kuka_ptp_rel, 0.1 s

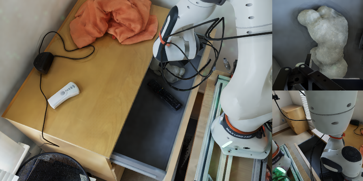R joints -52 45 8 -137 17 187 -40, 318 -330 -128, 8 -2 -100, 39 92 1, 88. Camera 226 430 1001, 15 -44 -89, -94 -33 0

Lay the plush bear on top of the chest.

PTP_REL {A1 0.00, A2 0.03, A3 -0.01, A4 0.00, A5 -0.11, A6 0.04, A7 0.10}
GRIP(88.0)
